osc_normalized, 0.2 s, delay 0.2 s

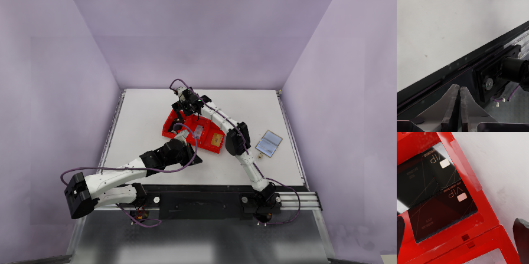R 479 91 115, 49 46 -74, 65 -76 -3, 88. L 152 6 182, 42 -73 -55, -15 -65 74, 0. Camera -169 13 969, 52 0 -86, 0 -100 0

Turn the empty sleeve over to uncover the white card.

[0.025, -0.433, -0.024, -0.030, 0.118, -0.238, -0.82, 0.000, 0.000, 0.000, 0.000, 0.000, 0.000, 1.00]
